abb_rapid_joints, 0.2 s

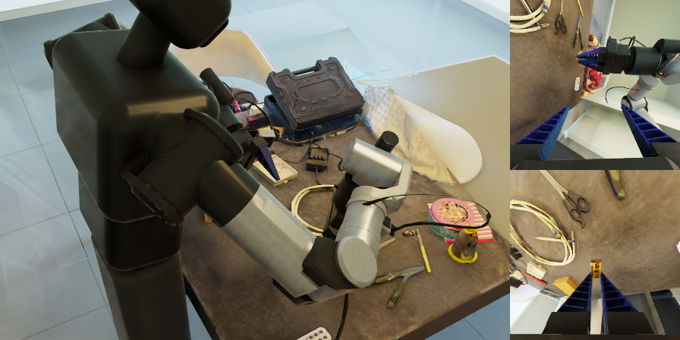R joints -39 -44 29 -99 -70 90 -6, 338 -138 105, -3 31 -95, -69 -69 -20, 16. L joints -29 64 -54 -130 85 20 33, 247 -37 218, 17 -90 -40, 16 -37 91, 102. Camera -250 -803 1019, 40 66 -63, 86 -52 0
T_ROB_R: MoveAbsJ [-38.9,-43.8,28.9,-98.8,-70.1,89.6,-5.8], vmax, fine, tool0;
T_ROB_R: g_MoveTo 16.0;
T_ROB_L: MoveAbsJ [-28.9,63.6,-54.4,-129.7,84.5,19.7,33.1], vmax, fine, tool0;
T_ROB_L: g_MoveTo 102.3;

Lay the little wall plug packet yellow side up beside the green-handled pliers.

T_ROB_R: MoveAbsJ [-32.5,-41.0,22.6,-97.0,-62.8,90.0,6.3], vmax, fine, tool0;
T_ROB_R: g_MoveTo 0.0;
T_ROB_L: g_MoveTo 103.2;
